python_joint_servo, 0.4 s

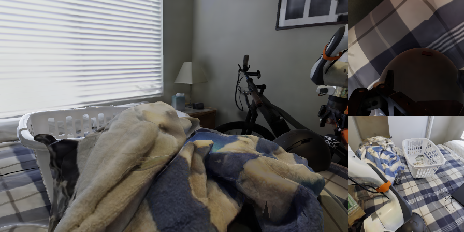R joints -64 44 -23 -94 29 140 -125, 84 -706 161, 6 -10 -99, -41 90 -11, 89. Camera 454 444 484, 30 -92 -25, -95 -31 1
arm.servo_j([-1.119, 0.773, -0.393, -1.636, 0.508, 2.440, -2.183])
arm.gripper.move(0.089)

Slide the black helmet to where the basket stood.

arm.servo_j([-1.199, 0.917, -0.350, -1.530, 0.549, 2.502, -2.242])
